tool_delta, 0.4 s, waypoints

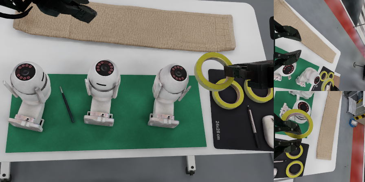R 346 631 320, -14 86 50, 98 3 21, 16. L -37 564 426, 52 77 37, 57 0 -82, 33. Camera 851, 13 93 35, 99 -14 0

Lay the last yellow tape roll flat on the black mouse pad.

R452529509497499504484 L492492490500500500501
